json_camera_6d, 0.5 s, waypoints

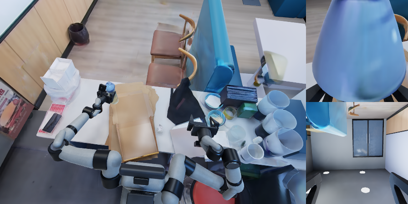R 234 77 812, 8 -64 77, -100 -9 3, 89. L -300 -78 1196, 41 -57 71, 90 37 -22, 59. Camera 1186, 1 -52 -86
{"right": {"position": [0.234, 0.077, 0.812], "rotation": [-0.053, 0.765, 0.641, -0.995, -0.094, 0.029], "gripper": 0.089}, "left": {"position": [-0.300, -0.078, 1.196], "rotation": [0.140, -0.734, -0.664, 0.901, 0.373, -0.223], "gripper": 0.059}}

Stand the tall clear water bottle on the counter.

{"right": {"position": [0.234, 0.077, 0.812], "rotation": [-0.053, 0.765, 0.641, -0.995, -0.094, 0.029], "gripper": 0.089}, "left": {"position": [-0.455, -0.151, 1.254], "rotation": [0.024, -0.740, -0.672, 0.999, 0.041, -0.009], "gripper": 0.018}}
